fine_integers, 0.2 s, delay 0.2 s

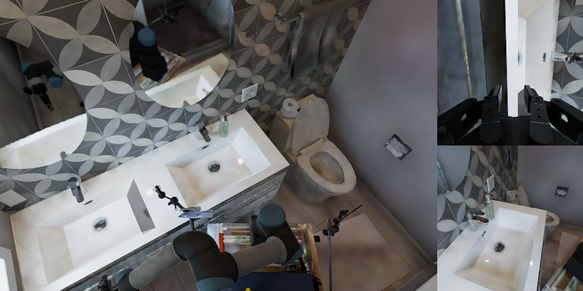R -258 749 71, 74 39 -54, 48 26 84, 32. Camera -411 242 1472, 53 0 -85, 1 -100 0
-25780,74855,7145,12300,20504,11146,3201

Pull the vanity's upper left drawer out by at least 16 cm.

-22239,72799,-8159,12219,20083,10708,3212
